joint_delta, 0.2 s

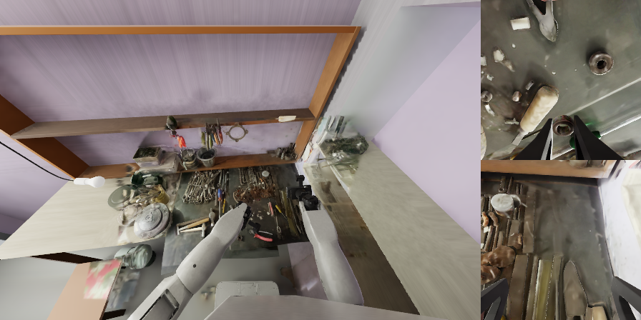R joints 5 -8 0 98 0 -40 0, 601 -284 200, 79 -8 -61, 1 -99 14, 89. L joints 6 17 -39 -94 -77 8 87, 423 55 101, 4 4 -100, -86 51 -1, 18. Torso joints -52. Base. Camera 155 61 924, 69 0 -73, 0 -100 0

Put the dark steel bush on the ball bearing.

L498533465480515454489495
